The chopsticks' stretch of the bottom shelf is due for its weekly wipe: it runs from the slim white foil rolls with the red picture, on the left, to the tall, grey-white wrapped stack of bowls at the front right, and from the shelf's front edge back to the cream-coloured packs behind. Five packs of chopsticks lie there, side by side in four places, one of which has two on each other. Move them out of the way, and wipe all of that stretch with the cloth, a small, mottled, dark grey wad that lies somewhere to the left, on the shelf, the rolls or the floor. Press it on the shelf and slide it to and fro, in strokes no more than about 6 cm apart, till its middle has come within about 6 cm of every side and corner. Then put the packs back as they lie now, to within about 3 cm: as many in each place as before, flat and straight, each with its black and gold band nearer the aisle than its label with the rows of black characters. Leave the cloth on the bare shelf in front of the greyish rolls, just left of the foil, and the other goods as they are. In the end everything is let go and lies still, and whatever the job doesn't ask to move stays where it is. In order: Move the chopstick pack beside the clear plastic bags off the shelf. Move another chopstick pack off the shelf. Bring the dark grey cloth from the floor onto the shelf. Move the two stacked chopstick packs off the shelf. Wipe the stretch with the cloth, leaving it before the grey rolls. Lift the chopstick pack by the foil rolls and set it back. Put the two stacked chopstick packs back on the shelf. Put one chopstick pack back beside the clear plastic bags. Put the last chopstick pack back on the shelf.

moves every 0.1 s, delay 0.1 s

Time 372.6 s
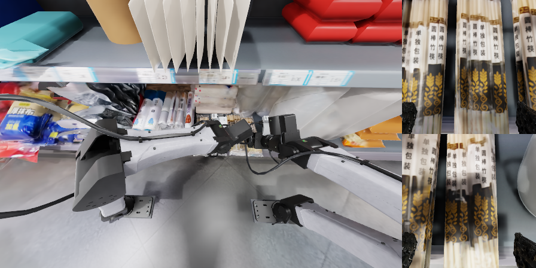C560 R569621312502582557600500497086 L520619314504581559600498496086

L504508497497500504500
L506507498497499504500
L506508498497499504500
L503507497498499504500
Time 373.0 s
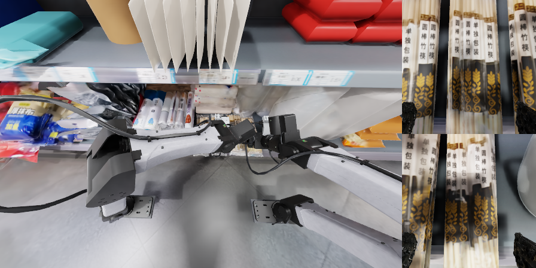C560 R569621312502582557600500497086 L522621314504581558600498496086

L499506496498500504500
L497505496498500504500
L497504497498500504500
L496504497498500504500
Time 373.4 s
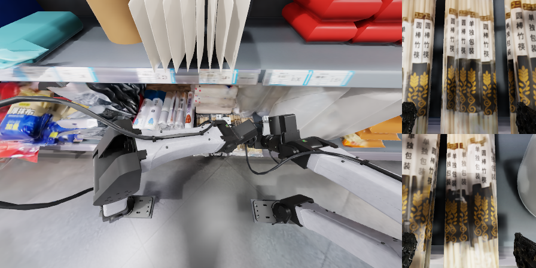C560 R569621312502582557600500497086 L523621314504582558600498496086

L496504497498500504500
L497504498499500503500
L499503498
L499502499
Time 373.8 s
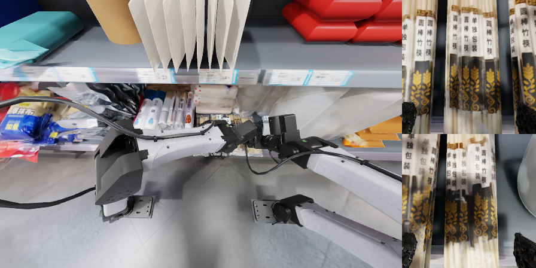C560 R569621312502582557600500497086 L523622313502583556600501496086

hold
hold
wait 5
R501508506499499500500 L503508505500499500500
R502517513 L507518509500498500500
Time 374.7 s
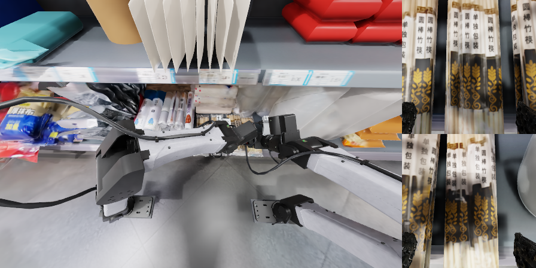C560 R569622312502582557600500497086 L522623313501583556600501496086

R502526516 L508527510
R500525516502498500500 L506530508501498500500
R499516514504497501500 L505522508501498498500
R498510514505498501500 L504517508502498497500
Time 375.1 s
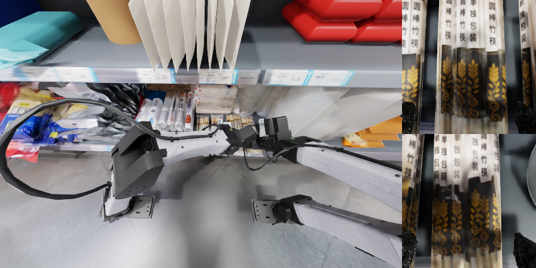C560 R571631314502585552600499497086 L524631314498584555600505497086

R497507512506498501500 L502516507502498497500
R497509509504498501500 L500518506502499498500
R497506506503499501500 L498517505
R496505505502498501500 L498518504
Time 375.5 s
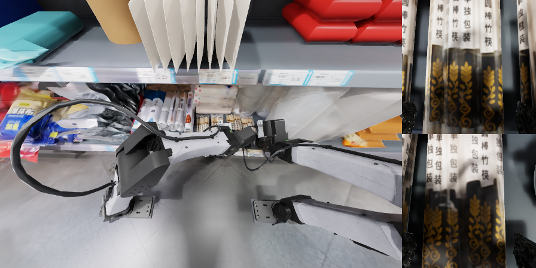C560 R572635316502584555600499497086 L525633315499583556600503497085

R495506504 L499518504
R495508503 L499520504
R494510502 L500522503
R493512500 L501524503
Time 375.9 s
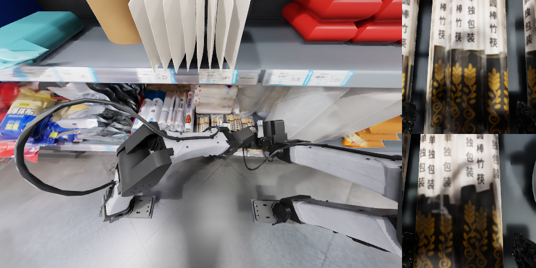C560 R573637317503583556600499496085 L524634315498583556600503498085

R492510499 L502522501
R491508497499497502500 L503520501
R490507496499497502500 L504518500
R490507496498497502500 L505518500
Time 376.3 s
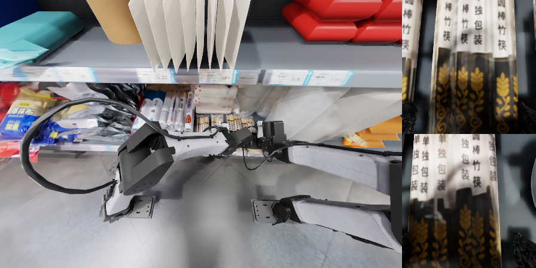C560 R573638318504582557600498496085 L523636316497582557600504499085

R490507496498497502500 L505518500
R490507496498497502500 L505518500
R490507496498497502500 L505517500
R490507496498497502500 L505518500
R490507495497497502500 L505518500
R490507495497497502486 L505517500500501497486
